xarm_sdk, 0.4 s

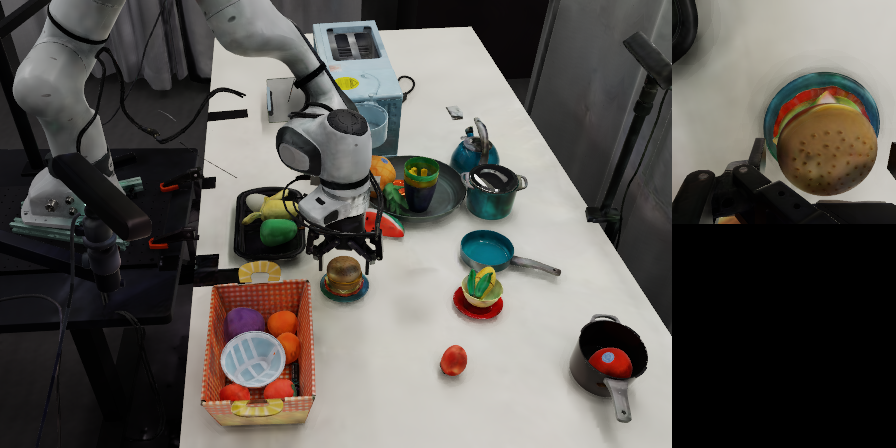R 541 -259 50, -1 0 -100, 98 -18 -1, 88. Camera 458 -1207 962, 5 77 -64, 100 -7 0
arm.set_servo_cartesian([540.9, -259.4, 50.2, -179.6, 0.2, 79.7])
arm.set_gripper_position(850)

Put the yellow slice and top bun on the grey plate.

arm.set_servo_cartesian([541.4, -259.8, 42.2, -179.6, 0.1, 79.7])
arm.set_gripper_position(462)
